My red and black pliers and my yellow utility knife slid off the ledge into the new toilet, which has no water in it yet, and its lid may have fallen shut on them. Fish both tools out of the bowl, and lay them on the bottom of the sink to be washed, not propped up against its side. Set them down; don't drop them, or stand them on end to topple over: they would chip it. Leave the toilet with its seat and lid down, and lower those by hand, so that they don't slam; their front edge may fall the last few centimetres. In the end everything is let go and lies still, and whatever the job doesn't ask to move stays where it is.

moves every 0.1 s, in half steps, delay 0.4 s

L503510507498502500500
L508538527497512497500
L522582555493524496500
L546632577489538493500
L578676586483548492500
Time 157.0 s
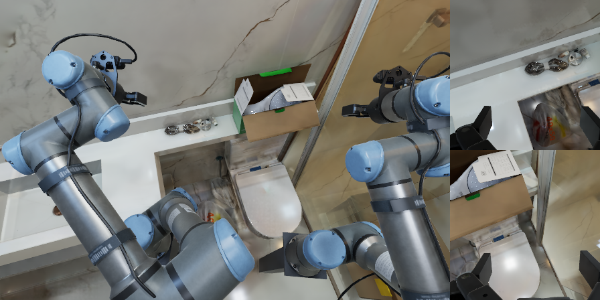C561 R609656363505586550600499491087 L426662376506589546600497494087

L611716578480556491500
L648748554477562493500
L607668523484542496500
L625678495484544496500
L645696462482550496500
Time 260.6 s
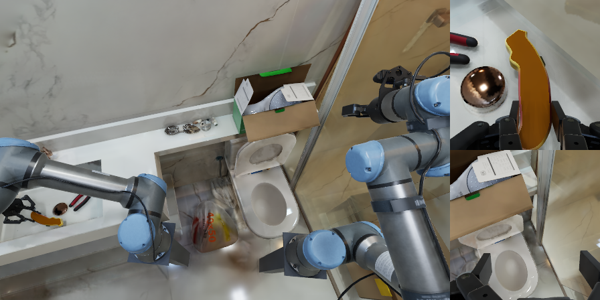C561 R609656363506586550600499491087 L289789310562574476461503408035

L500506500
L500506500
L500506500
L500506500
L500506500
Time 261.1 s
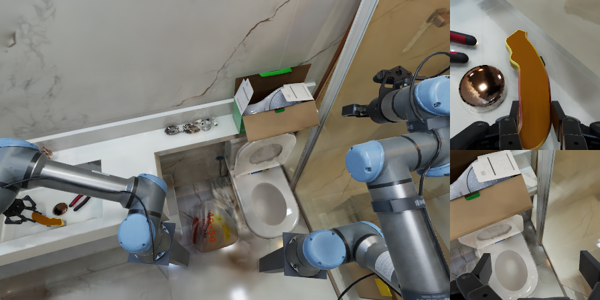C561 R609656363506586550600499491087 L289791310562574476461503408035

L500506500
L500506500
L500506500
L500506500
L500506500
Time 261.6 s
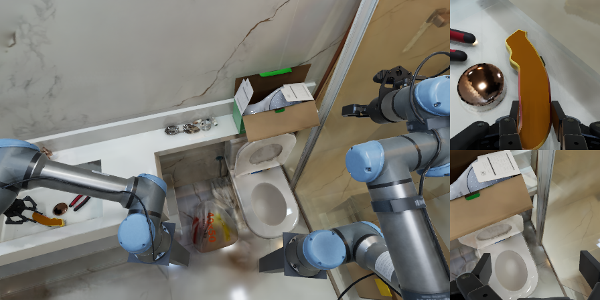C561 R609656363506586550600499491087 L289792310562574476461503408035

L500506500
L500506500
L500506500
L500506500
L500506500
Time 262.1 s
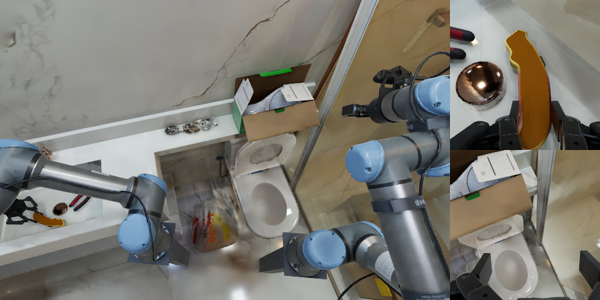C561 R609656363506586550600499491087 L289793310562574476461503408035

L500506500
L500508500
L500508500
L500506500
L500506500
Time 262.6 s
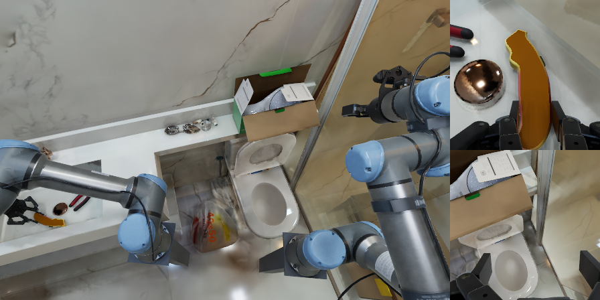C561 R609656363506586550600499491087 L289794310562574476461503408035

L500506500
L500506500
L500500500
hold
L500498500
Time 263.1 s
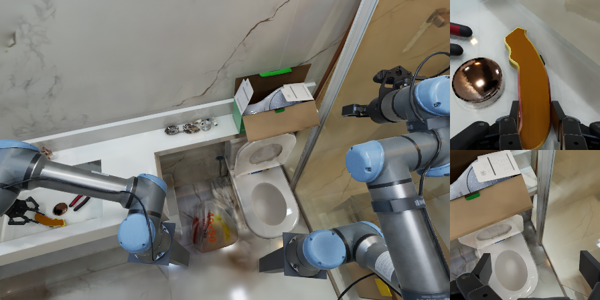C561 R609656363506586550600499491087 L289795310562574476461503408035

L500496500
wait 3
L500496502500500500515
L500496502500500500515
L500496500500500500515
L500496500500500500509
L500494500
L500490500
L500478500
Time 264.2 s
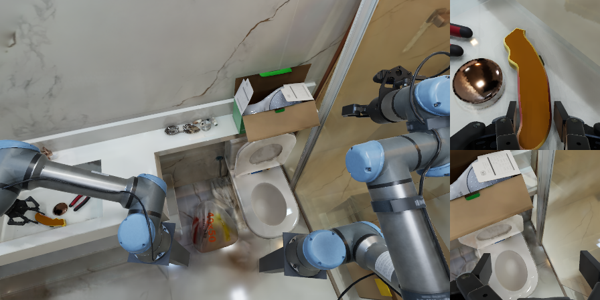C561 R609656363506586550600499491087 L289795310563574475461503408045

L498468500
L496430501503500507500
L496398501504500511500
L504374499508500520500
L515378495510500525500
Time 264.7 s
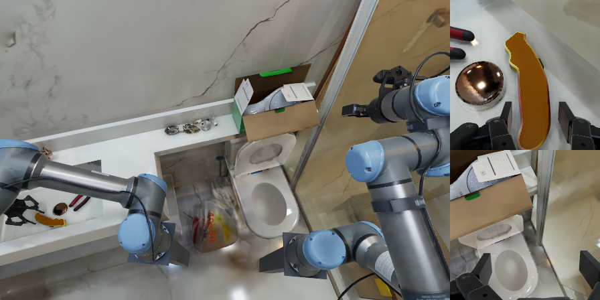C561 R609656363506586550600499491087 L289792310563574475461503408049

L535386492515500532500
L543392492516500537500
L552398490515500539500
L550400489515500541500
L550402489515500541500
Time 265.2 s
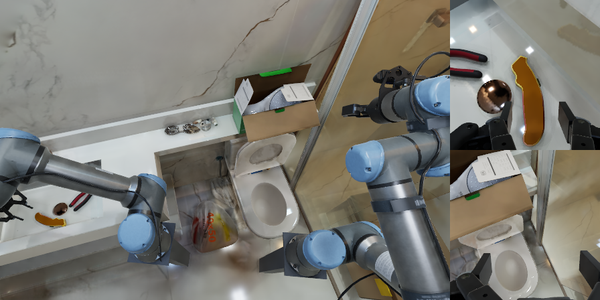C561 R609656363506586550600499491087 L290770310552583479460502408049

L552402490515500539500
L532436493510500525500
L515474495504500509500
hold
L500504498
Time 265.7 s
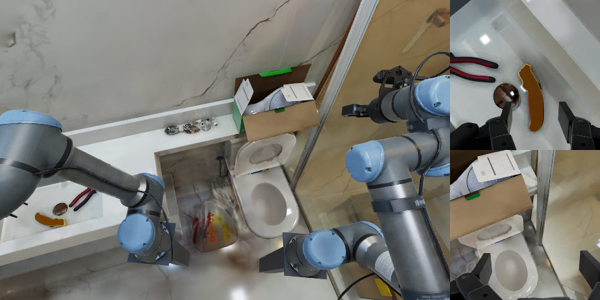C561 R609656363506586550600499491087 L301747308524596490459501409049

hold
hold
hold
hold
hold
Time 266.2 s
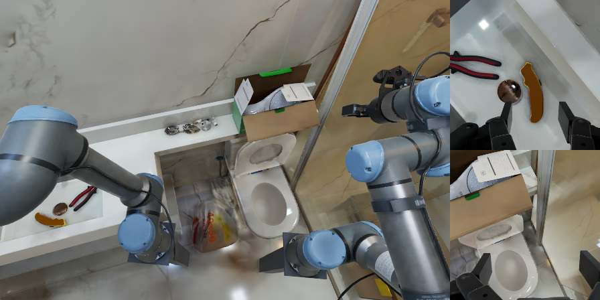C561 R609656363506586550600499491087 L304741308517598493459501409049

hold
R495510505498496500500
R477538511489490495500
R448578519476480488500
R419620520464470479500
R398650513456458471500
R385672497447450463500
R382680478443442454500
R387682457443436445500
R398674437444430440500
R417656425447428436500
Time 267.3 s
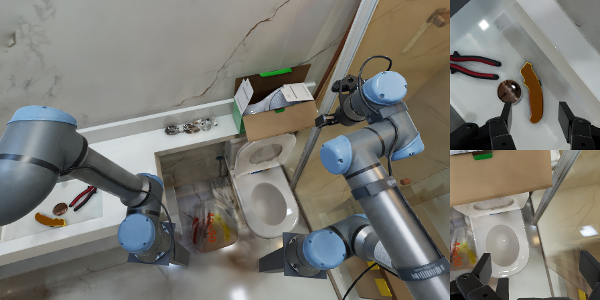C561 R594678366510595530598486513087 L304741308517598493459501409049

R435636419451428431500
R457612422457428428500
R474586428465430430500
R485562441470436435500
R493542453477444443500
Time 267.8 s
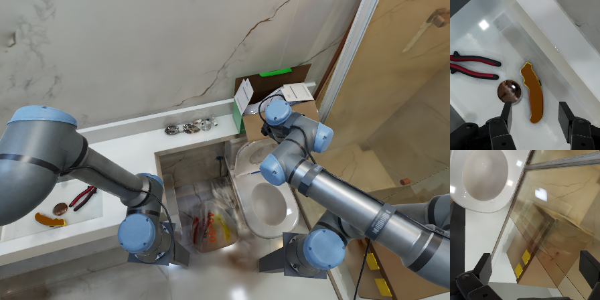C561 R572716355545589502564466568087 L304741308517598493459501409049

R495526468483454451500
R499514477488464462500
R499506487493478476500
R501502494496490489500
hold
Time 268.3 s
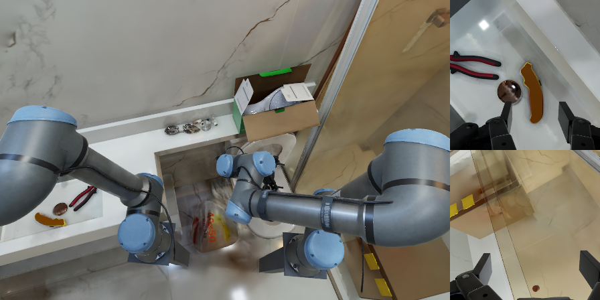C561 R566733341580558515505469595087 L304741308517598493459501409049

hold
hold
hold
R494504507
R476514523500494500500
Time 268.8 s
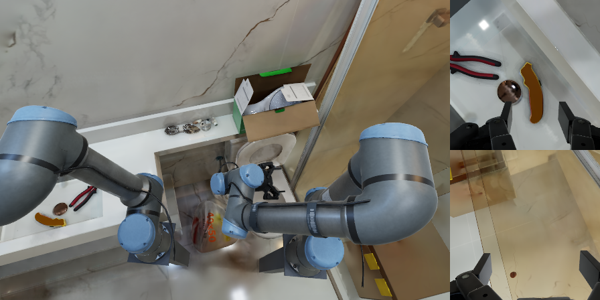C561 R566734339585548524488474596087 L304741308517598493459501409049

R448530547499488498500
R421548572499482498500
R404568592497478495500
R394588610497474495500
R390608624498470491500
R395624631498470489500
R403640633499470487500
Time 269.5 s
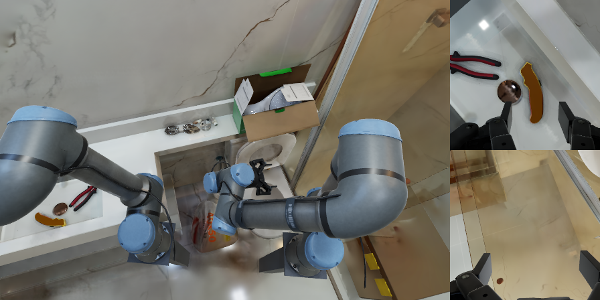C561 R554742350583546532478475594087 L304741308517598493459501409049

R418650629497470485500
R434654622499472485500
R454650608500474484500
R470638592501478486500
R485618572501482486500
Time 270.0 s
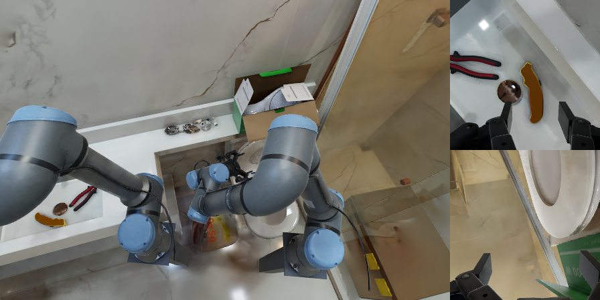C561 R533766375577541548457479588087 L304741308517598493459501409049

R491590553500488490500
R496556534501492494500
R499526514
R501506504
hold
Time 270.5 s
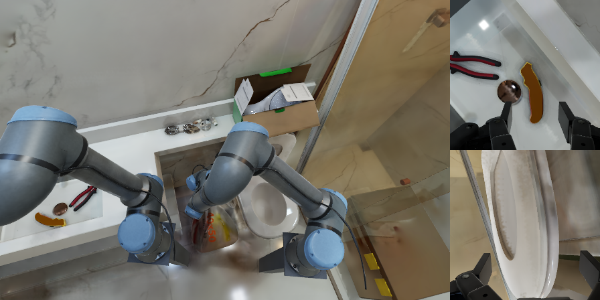C561 R525797397572532562439485578087 L304741308517598493459501409049

hold
hold
R508504508500500500488
R517508516500500500488
R522510522500500500489
R524510520
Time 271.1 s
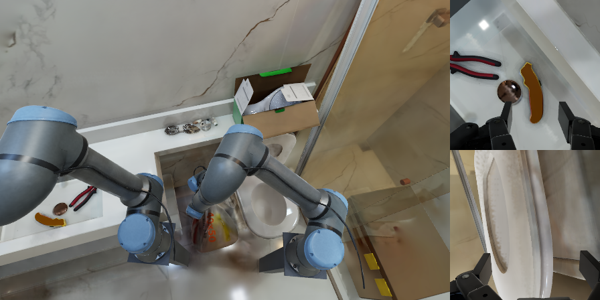C561 R525802400570531564437486576087 L304741308517598493459501409049

R522510520
R524512520
R522512520
R524510520
R523510506502504500495
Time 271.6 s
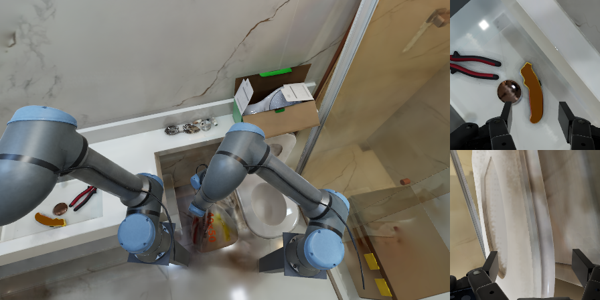C561 R528803403570531564437485576075 L304741308517598493459501409049

R525508491506506501495
R516506475510508502492
R509502471510506502500
R504502468510506502493
R504502468507506504500
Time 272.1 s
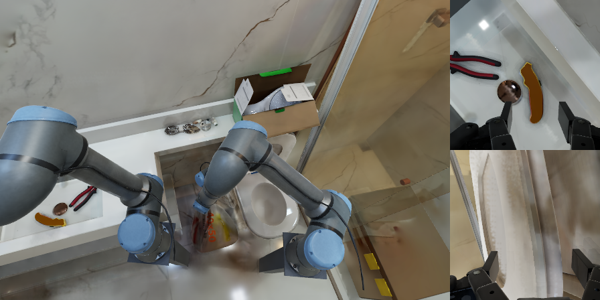C561 R533806406571531563438485577073 L304741308517598493459501409049

R502502467509506504492
R504504466509506504500
R499500477508504502500
R501502488
R501502486502502500494
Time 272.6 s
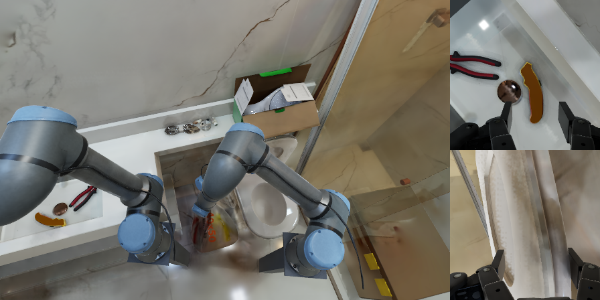C561 R535806400574528562443477579063 L304741308517598493459501409049

R502504476505504503494
R504504466509506504494
R504504468510506502500
R505506468510506502500
R505508468507506504500
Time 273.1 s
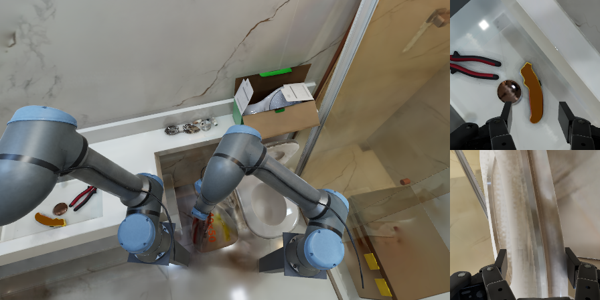C561 R536807396575526561445473579055 L304741308517598493459501409049

R504510468509506504500
R505508468507506504500
R505510468509506504500
R505510470509506504500
R505510468509506504500
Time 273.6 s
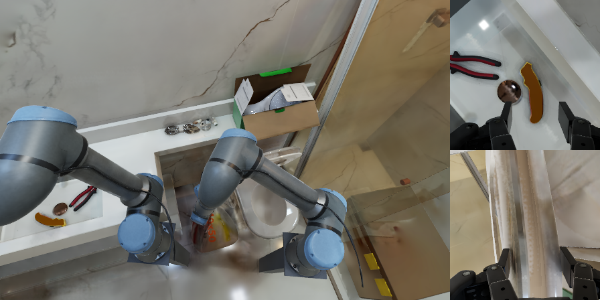C561 R537808389577524559450466580053 L304741308517598493459501409049

R505510470509506504500
R505510470509504506495
R505512470509504504495
R505512468509504504500
R505514470509506504500
